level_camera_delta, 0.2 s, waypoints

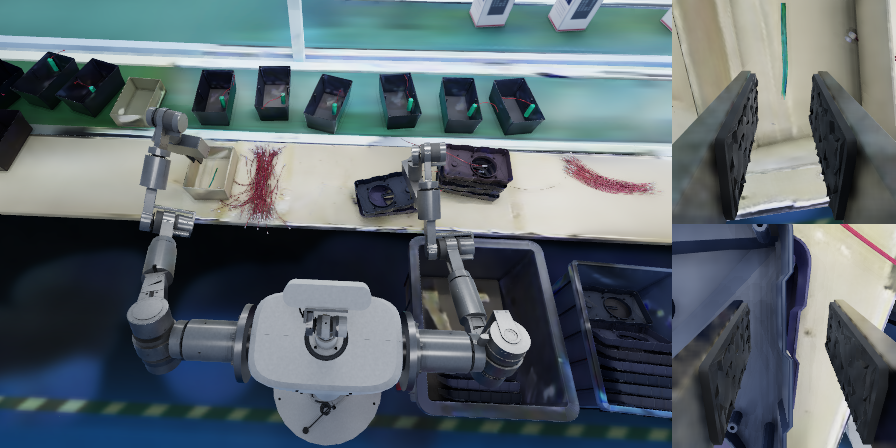R 323 1233 745, 20 98 5, 25 0 -97, 32. L -512 1145 869, 5 97 24, 98 0 -21, 21. Camera 1324, 1 89 46, 100 -1 0

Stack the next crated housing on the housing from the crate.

R499488501500500500499 L500498501500500500501
